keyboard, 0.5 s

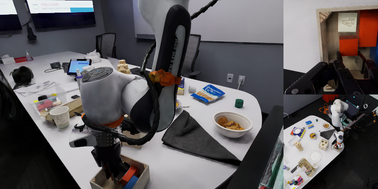R -127 437 346, -6 100 5, 82 7 -57, 29. Camera 483, -3 42 91, 100 8 0

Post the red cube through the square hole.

> d3 r73 w18 e11 x29
